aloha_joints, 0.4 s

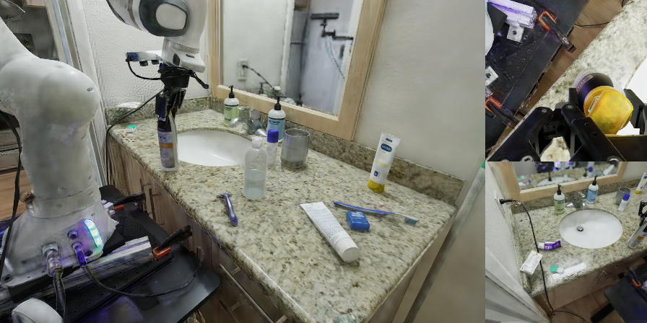R joints 12 -36 -11 -162 7 117 56, 283 55 154, -17 23 -96, 84 54 -2, 50. Camera -99 -579 382, 67 60 -44, 67 -74 3
[0.210, -0.633, -0.198, -2.827, 0.121, 2.048, 0.979, 0.56]

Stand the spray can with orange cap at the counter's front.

[0.206, -0.642, -0.178, -2.860, 0.134, 2.103, 0.994, 0.12]
